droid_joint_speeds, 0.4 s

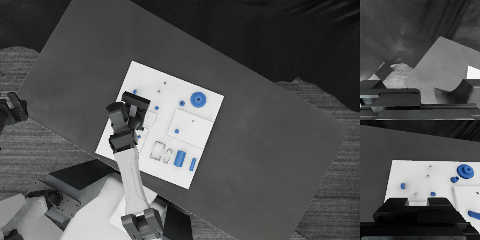R joints 44 141 121 -41 23 30, 436 108 32, 61 4 -79, 12 -99 4, 9. L joints 36 73 71 -41 0 2, 274 451 221, 60 44 -67, 57 -82 -3, 74. Camera 442 -57 1194, 4 2 -100, 47 -88 0

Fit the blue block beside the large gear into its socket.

[0.00, -0.01, 0.03, -0.02, 0.00, 0.00, 0.63, 0.00, 0.00, 0.00, 0.00, 0.00, 0.00, 0.00]
